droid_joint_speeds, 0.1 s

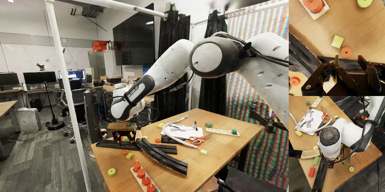R joints 5 40 3 -93 -4 133 59, 684 88 59, -1 0 -100, 75 66 -1, 50. Camera 134 463 518, 69 -68 -24, -71 -71 -3

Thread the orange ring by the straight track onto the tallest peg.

[0.00, 0.05, 0.00, 0.02, 0.00, 0.04, 0.00, 0.40]
